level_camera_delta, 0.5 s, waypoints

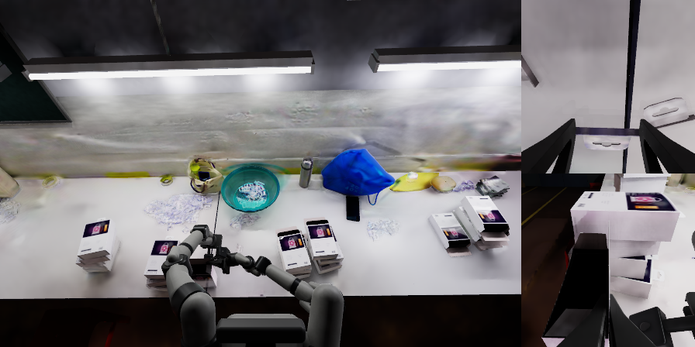R -264 1110 433, -98 20 -3, -3 0 100, 2. L -279 1251 584, 1 98 21, -100 0 5, 50. Camera 1289, -2 76 65, 100 3 0

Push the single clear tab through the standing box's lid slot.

R501503499500500498498 L485452499500499501490
